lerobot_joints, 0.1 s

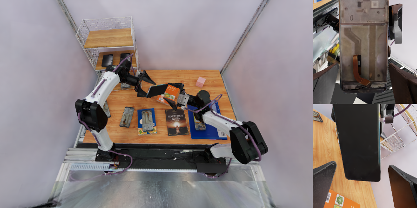R joints 24 80 37 53 -50 -38, 316 -41 282, 26 96 12, 63 -27 73, 84. L joints -15 106 102 -66 67 -49, 308 53 309, -10 -93 -36, 41 -37 83, 76. Camera -114 11 864, 51 2 -86, 2 -100 -1
{"right_j1.pos": 24.2, "right_j2.pos": 79.6, "right_j3.pos": 37.0, "right_j4.pos": 53.3, "right_j5.pos": -50.1, "right_j6.pos": -37.9, "right_grip.pos": 100, "left_j1.pos": -14.6, "left_j2.pos": 105.8, "left_j3.pos": 101.7, "left_j4.pos": -65.8, "left_j5.pos": 66.8, "left_j6.pos": -48.6, "left_grip.pos": 90}

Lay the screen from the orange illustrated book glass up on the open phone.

{"right_j1.pos": 24.9, "right_j2.pos": 83.0, "right_j3.pos": 39.4, "right_j4.pos": 54.3, "right_j5.pos": -49.5, "right_j6.pos": -38.1, "right_grip.pos": 100, "left_j1.pos": -14.6, "left_j2.pos": 105.8, "left_j3.pos": 101.7, "left_j4.pos": -65.8, "left_j5.pos": 66.7, "left_j6.pos": -48.6, "left_grip.pos": 73}
